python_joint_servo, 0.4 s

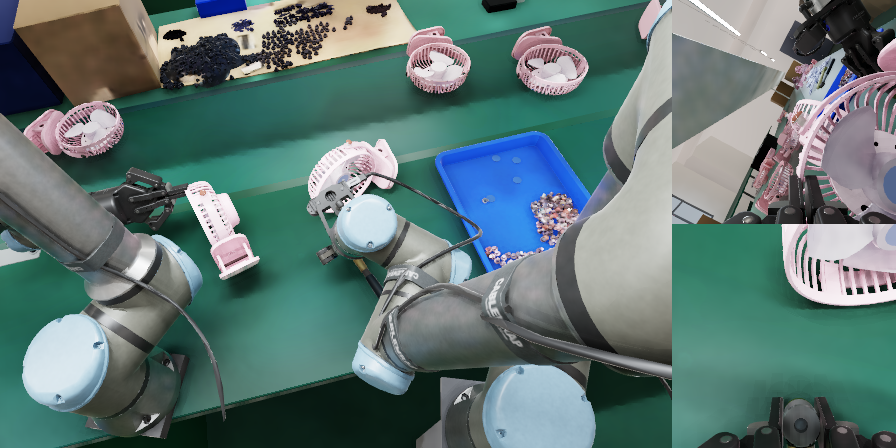R joints -18 -94 -152 -7 72 29, 320 -32 35, 41 18 -90, 61 -79 12, 24. L joints -23 -106 -135 -121 44 -118, 344 283 153, 36 -93 2, -45 -19 -87, 6. Camera -90 -110 776, 52 12 -85, 12 -99 -6
right.servo_j([-0.319, -1.638, -2.657, -0.115, 1.260, 0.514])
right.gripper.move(0.024)
left.servo_j([-0.408, -1.849, -2.359, -2.108, 0.766, -2.055])
left.gripper.move(0.006)

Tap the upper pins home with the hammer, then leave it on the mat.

right.servo_j([-0.292, -1.423, -2.595, -0.398, 1.261, 0.531])
right.gripper.move(0.000)
left.gripper.move(0.000)
